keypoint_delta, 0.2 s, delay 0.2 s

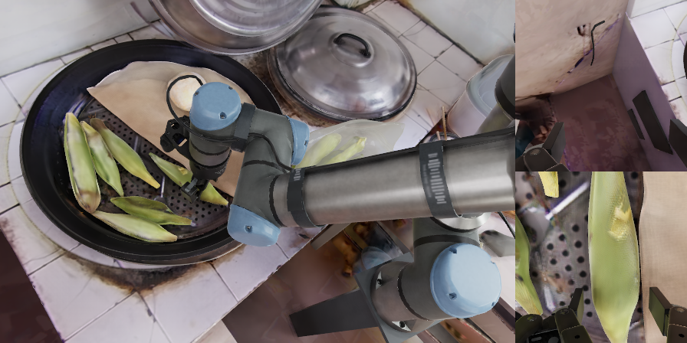R 6 720 337, -2 100 1, 56 0 83, 60. L -602 335 86, -16 87 46, 94 -2 35, 88. Camera 756, 16 87 47, 98 -18 0

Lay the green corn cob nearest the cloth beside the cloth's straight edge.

R503385505449497511500495542
